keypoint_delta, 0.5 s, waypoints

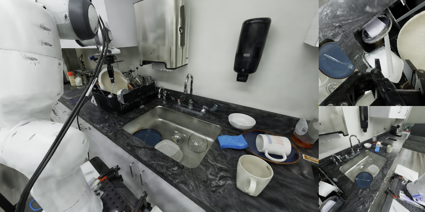R -333 236 884, 0 100 -2, -27 2 96, 40. Camera 489, -2 45 89, 100 5 0

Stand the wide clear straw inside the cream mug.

R503522497500501509502499500
